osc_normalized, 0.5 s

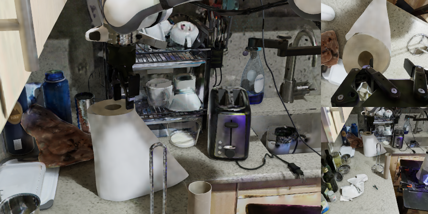R 549 -299 314, 0 0 -100, -58 82 0, 68. Camera 396 683 744, 5 -91 -41, -100 -5 0

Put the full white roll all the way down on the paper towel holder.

[0.001, 0.001, -0.004, 0.000, 0.000, 0.000, -0.55]
